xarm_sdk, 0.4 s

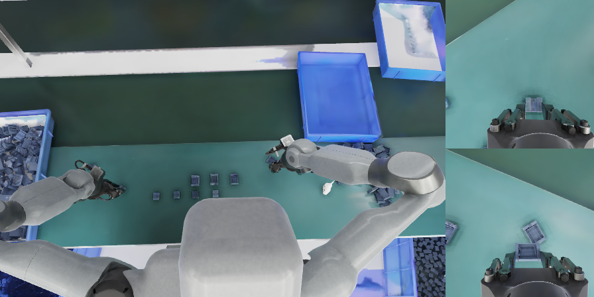R 465 -249 52, 23 13 -96, 44 -90 -1, 43. L 404 385 15, 28 -20 -94, -60 -80 0, 28. Camera -16 -14 1302, 41 -2 -91, -3 -100 0
right.set_servo_cartesian([465.2, -248.5, 51.7, -179.4, -15.2, 26.1])
right.set_gripper_position(410)
left.set_servo_cartesian([403.9, 384.9, 14.7, -179.8, -20.1, -36.9])
left.set_gripper_position(270)

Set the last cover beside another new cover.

right.set_servo_cartesian([463.3, -191.5, 52.2, -180.2, -12.5, 38.9])
right.set_gripper_position(0)
left.set_servo_cartesian([403.9, 384.9, 14.7, -179.9, -20.1, -36.8])
left.set_gripper_position(0)
